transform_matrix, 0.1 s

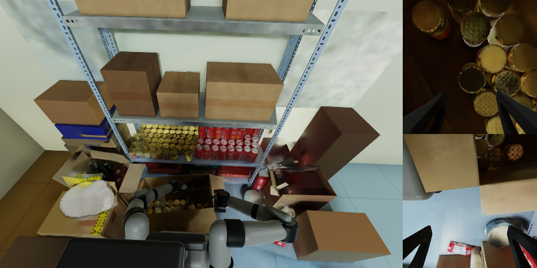R 300 -183 -10, 1 -1 -100, 100 0 1, 89. L 424 23 -217, -13 -31 -94, -94 35 1, 58. Camera -108 -69 1038, 70 1 -72, 4 -100 2
right matrix: -0.004 1.000 0.007 0.300 1.000 0.004 -0.012 -0.183 -0.012 0.007 -1.000 -0.010; gripper: 0.089
left matrix: -0.325 -0.937 -0.128 0.424 -0.884 0.349 -0.312 0.023 0.337 0.011 -0.941 -0.217; gripper: 0.058

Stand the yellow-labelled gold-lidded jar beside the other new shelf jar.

left matrix: -0.340 -0.931 -0.132 0.420 -0.876 0.365 -0.316 0.019 0.342 0.008 -0.940 -0.234; gripper: 0.059
